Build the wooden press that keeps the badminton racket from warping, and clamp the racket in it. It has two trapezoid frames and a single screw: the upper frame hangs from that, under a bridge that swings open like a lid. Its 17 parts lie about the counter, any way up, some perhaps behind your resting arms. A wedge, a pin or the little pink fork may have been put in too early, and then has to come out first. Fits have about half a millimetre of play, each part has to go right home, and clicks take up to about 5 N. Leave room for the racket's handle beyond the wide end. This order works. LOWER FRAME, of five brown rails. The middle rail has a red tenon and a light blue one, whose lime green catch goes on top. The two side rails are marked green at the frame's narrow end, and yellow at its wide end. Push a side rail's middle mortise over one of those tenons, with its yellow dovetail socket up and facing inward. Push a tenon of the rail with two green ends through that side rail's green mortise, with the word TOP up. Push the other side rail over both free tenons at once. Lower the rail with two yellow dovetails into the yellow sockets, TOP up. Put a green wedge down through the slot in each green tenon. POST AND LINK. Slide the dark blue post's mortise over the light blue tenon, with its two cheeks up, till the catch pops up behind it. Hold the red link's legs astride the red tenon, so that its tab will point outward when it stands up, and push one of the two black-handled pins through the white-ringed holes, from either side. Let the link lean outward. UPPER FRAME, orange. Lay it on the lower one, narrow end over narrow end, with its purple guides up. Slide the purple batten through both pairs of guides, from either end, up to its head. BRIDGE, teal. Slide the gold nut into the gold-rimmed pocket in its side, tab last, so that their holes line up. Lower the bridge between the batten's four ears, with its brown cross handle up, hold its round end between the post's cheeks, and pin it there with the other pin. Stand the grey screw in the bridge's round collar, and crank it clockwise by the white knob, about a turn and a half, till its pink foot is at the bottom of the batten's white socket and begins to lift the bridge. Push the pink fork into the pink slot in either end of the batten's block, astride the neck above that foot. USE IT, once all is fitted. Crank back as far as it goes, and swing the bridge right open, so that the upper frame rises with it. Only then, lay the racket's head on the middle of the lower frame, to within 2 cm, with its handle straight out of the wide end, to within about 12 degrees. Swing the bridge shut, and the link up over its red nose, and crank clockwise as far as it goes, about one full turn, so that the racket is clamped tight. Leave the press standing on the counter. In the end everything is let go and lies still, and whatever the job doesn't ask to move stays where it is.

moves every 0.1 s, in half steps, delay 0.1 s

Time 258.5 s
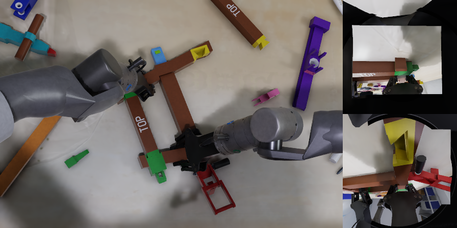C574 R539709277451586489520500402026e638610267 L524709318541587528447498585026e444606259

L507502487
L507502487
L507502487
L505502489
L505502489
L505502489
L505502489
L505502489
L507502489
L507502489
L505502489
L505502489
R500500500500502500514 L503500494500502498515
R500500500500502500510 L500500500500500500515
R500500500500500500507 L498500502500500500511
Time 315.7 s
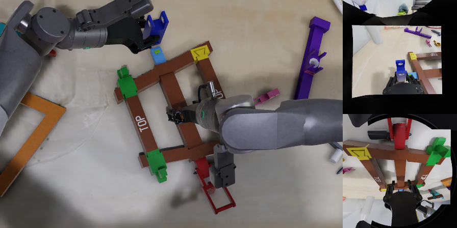C574 R542700301487594531407500462047e623604274 L527698344580551532537500407026e446636253

R500534504
R500520502
R502516502
R500516504
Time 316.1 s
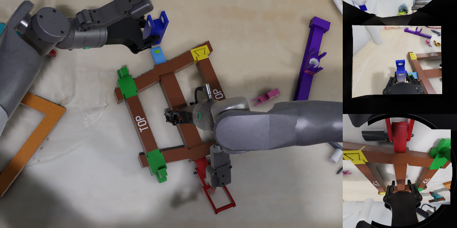C574 R542704302487594531407500462047e621607274 L527698344580551532537500407026e446636253

R500518502
R500514502
R500514502
R500514504
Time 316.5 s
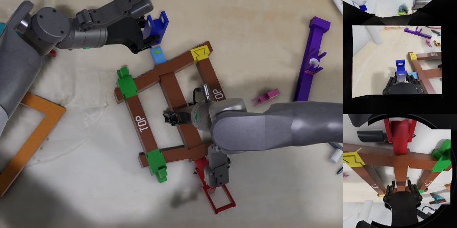C574 R541707302487594531407500462047e621608274 L527698344580551532537500407026e446636253

R500516504
R500510502502500500474
R502504500502500500474
R502502500500500500483
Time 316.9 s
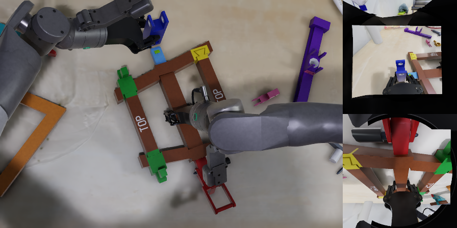C574 R541709303487594532407500462037e620609274 L527698344580551532537500407026e446636253

R502502500500500500488
R502502500500500500488
R502502500500500500488
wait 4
L502502496500498500490
L501504492
L503506488500500498490
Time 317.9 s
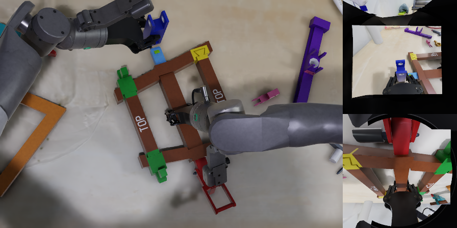C574 R541709303487594532407500462034e620610274 L528698344580551532537500407026e445636252

L501506490
L503504490
L505502487
L506502485
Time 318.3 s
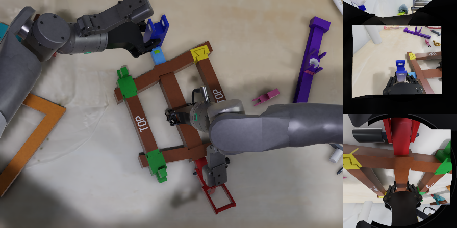C574 R541709303487594532407500462034e620610274 L528699342580550532537500407026e444637251

L504502483
L508502479
L511502475
L513502470
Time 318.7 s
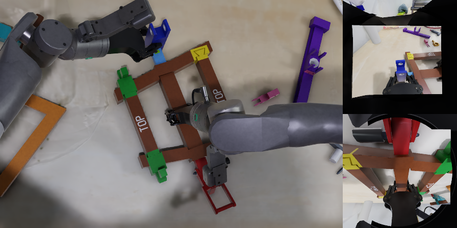C574 R541709303487594532407500462034e620610274 L529699339580550533538501407026e443636249

L513502470
L510504479
L510502481
L510502481
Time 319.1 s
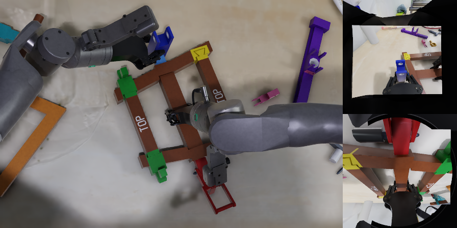C574 R541709303487594532407500462034e620610274 L530699336580550533538501407026e441636247

L510502479
L510502479
L510502479
L510502479
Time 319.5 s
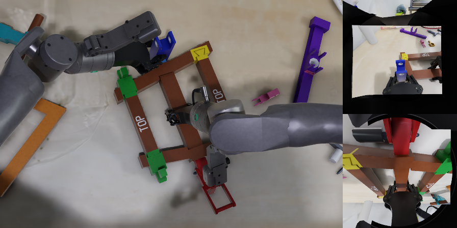C574 R541709303487594532407500462034e620610274 L531699333580550533538501407026e440636246

L508502483
L507502489
L503502494
L503502494
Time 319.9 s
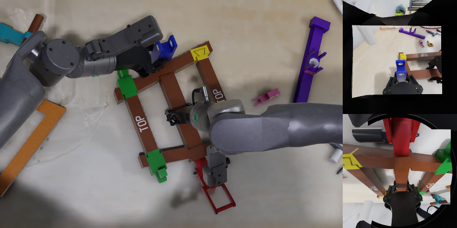C574 R541709303487594532407500462034e620610274 L532699331580550533538501407026e439636245

L503502494
L503502494
L503502494
L503502494
L503502494
L503502494
L504502496
L504502496
L504502496
L504502496
R500500500498500498515 L502500498500500500515
R500500500498500498515 L500500500500500500515
R498498502500500500512 L498500502500500500512
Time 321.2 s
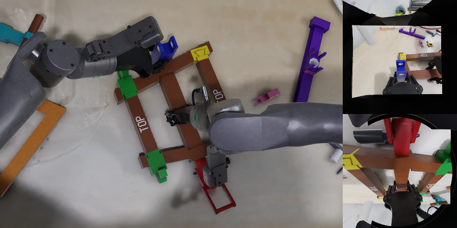C574 R542710303487594531407500462041e620609274 L533698331580550532537500407033e439636245

L495500507
R502470496 L480476504
R503442492 L468452499
R524426495 L449442493503502508500
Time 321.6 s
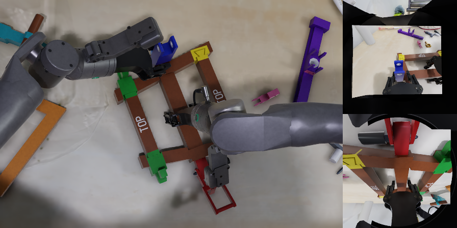C574 R542707302487594531407500462047e622608274 L531696329581550531537499407040e438635244

R548428499 L438448489503506514500
R567450505 L439468492504508520500
R569468509 L447486496502510522500
R571480508 L451496493502510520500
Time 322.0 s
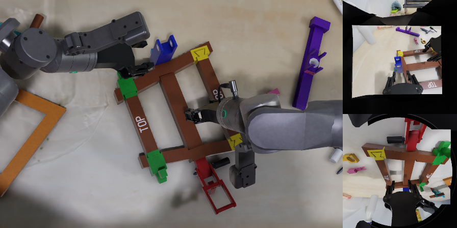C574 R552695301487594531407500462047e632601270 L521689325577558527531503405040e432628240

R547488505e546500477 L466496500501506512500
R547488505e545502473 L464498500501506514500
R557484504 L455500497502508520500
R571480508 L447498496502510522500
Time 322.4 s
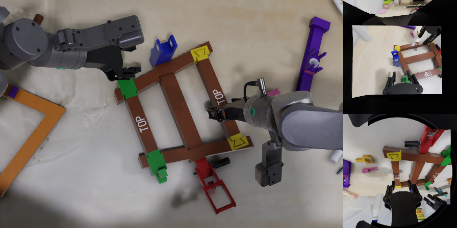C574 R563693302487594531408500462047e643599265 L515689323572566521523506403040e431624240

R545486505 L468496499501506514500
R547488505 L466498502501504514505e497498494
R559486504 L455500495502508518505e495496494
R575482508 L451498493502510518500
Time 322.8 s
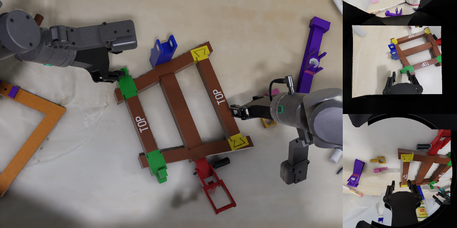C574 R574690303487594531408500462047e652598258 L508689320565574516515508401042e430622239

R545486505 L468496499501506512500
R545486507e534508464 L468498501501506514500
R557484506e541510451 L455502497502508520500
R571484506 L449502495502510520500
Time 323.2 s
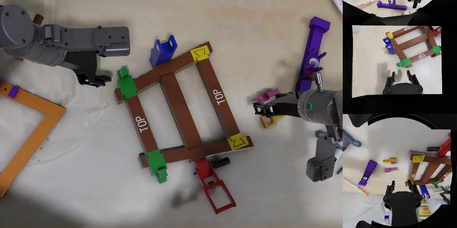C574 R586688304487594531408500462047e660597249 L501689318558581512507509401044e429620239

R545488503 L466500500501506512500
R547486505 L466500500503506514500
R559484506 L453504495502508518500
R573482508 L451504491502512520500
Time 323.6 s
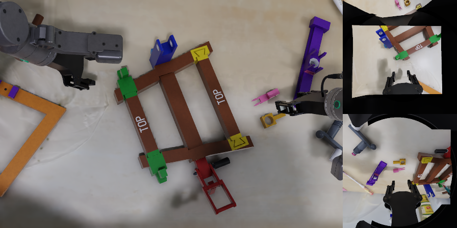C574 R597685305487594531408500461047e666598241 L494690316549587508498510401044e429618238

R547486507 L468502499501506514500
R519494504 L459504494502508518500
L438510489503516526500
L428512484501518530500
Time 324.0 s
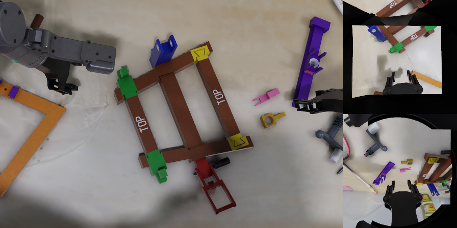C574 R605683306487594531407500462047e669598235 L485692313537593504488509401044e428616238

L428512484501518532500
L459506492502510518500e498478498
L465506494501508514500e498476500
L451506495502512520500
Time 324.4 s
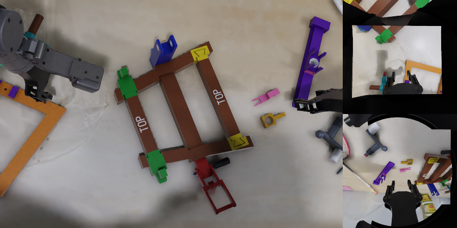C574 R605683306487594531407500462047e669598235 L475694309521598501476506403044e427614237

L453506493502512520500
L474502499501506512500
L478502498501504510500
L474504501503504510500
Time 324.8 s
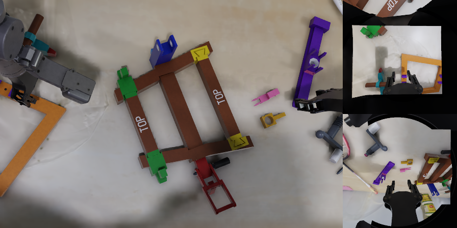C574 R605683306487594531407500462047e669598235 L468696307510599499469503405044e427611237

L476504499503504510500e498480498
L478502500501504508500e500478502
L480498504503504508500
L482500504503502506500
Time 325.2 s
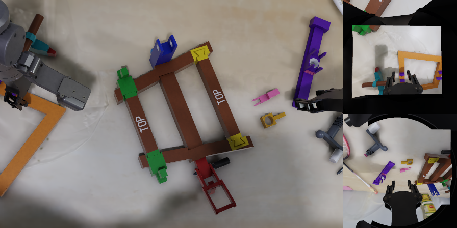C574 R605683306487594531407500462047e669598235 L464697305504600499465501406044e427609236

L484502502503502506500
L482500502501502506500
L486500501501502506500e502482504
L488498505e502482504
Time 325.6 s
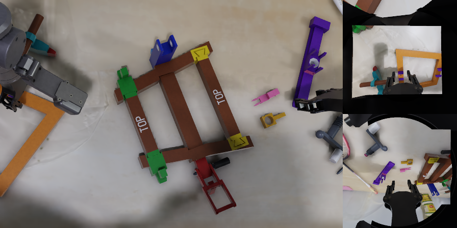C574 R605683306487594531407500462047e669598235 L462698304501600499463499407044e426609236

L493496509
L497496510
L497498508
L495498509
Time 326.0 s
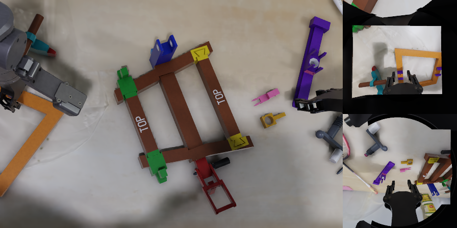C574 R605683306487594531407500462047e669598235 L461698304499600499462499407044e427607237

L495498507
L496498504
hold
hold
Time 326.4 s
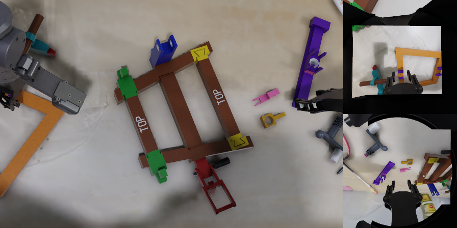C574 R605683306487594531407500462047e669598235 L461698305499600500463499407044e427607237

hold
L500520500
L500536500
L500542496
L500524496
L500520496
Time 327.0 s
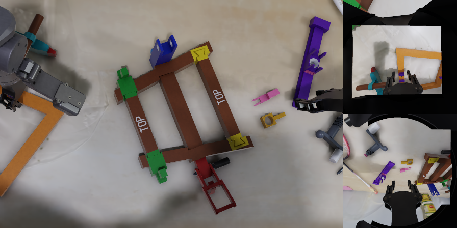C574 R605683306487594531407500462047e669598235 L461703306499600500463500407044e427608238

L502522498
L502524496e505490512
L502520496e505488512
L498514500
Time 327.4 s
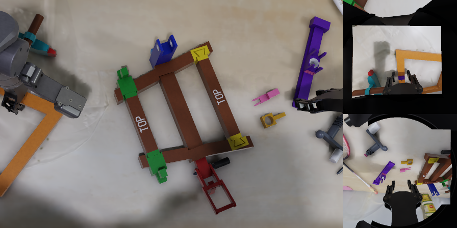C574 R605683306487594531407500462047e669598235 L461707305499600500463500407044e428608239

L500514500
L502516498
L502514496
L504508496500502498470
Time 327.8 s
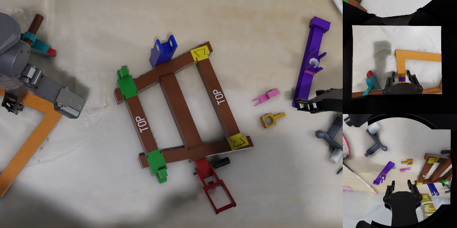C574 R605683306487594531407500462047e669598235 L460709306499600500463500407044e429608240

L504504496500502498470
L502502496498500500480
L502502496498500500489
L502502496498500500489
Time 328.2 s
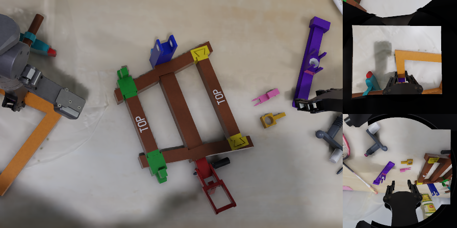C574 R605683306487594531407500462047e669598235 L461710306499600501463500407026e429608240

L502502496500500500489
hold
hold
hold
hold
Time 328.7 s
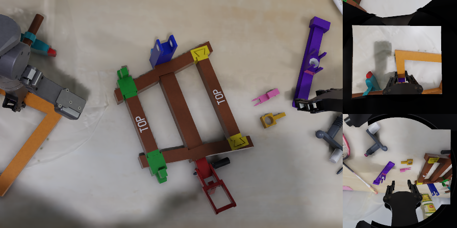C574 R605683306487594531407500462047e669598235 L461710306499600501463500407026e428607240

L499454494
L499406492500496502490
L499378492508486503490
L500376482511482507490
L499380470511480509490
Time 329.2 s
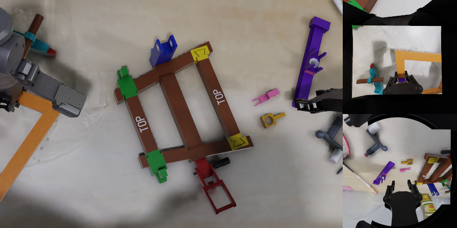C574 R605683306487594531407500462047e669598235 L460693301497600500469499405026e426603234

L501380474513480507490
L508388477511484507490
L508390483511486511490
L528402495511492511490
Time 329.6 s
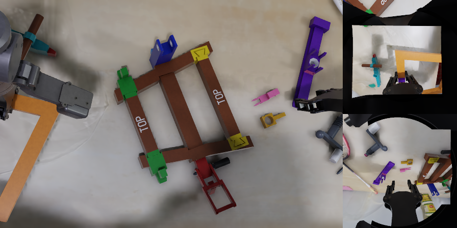C574 R605683306487594531407500462047e669598235 L461673294492600504482502402026e425592227

L543422503509498507490
L558448512507504505490
L564462519504510504490
L556476520504510502490
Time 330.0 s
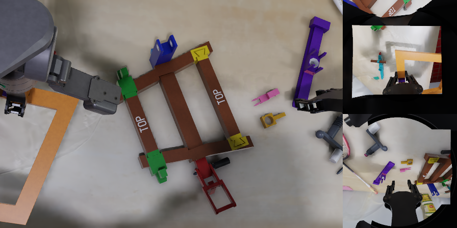C574 R605683306487594531407500462047e669598235 L471660294487599508483506402026e430579229

L557484524504510502490
L565488527502512502490
L571488529502514502490
L547492523502508502490
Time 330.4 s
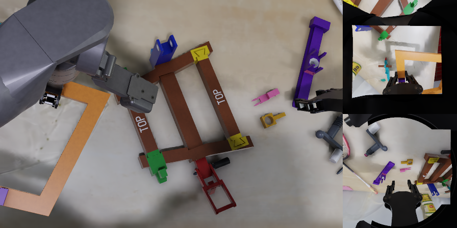C574 R605683306487594531407500462047e669598235 L483658298487599510475506403026e436574237

L547492521502508500490
L561492524502512500490e548470533
L573490528504514500490e560464538
L545490523504510502490
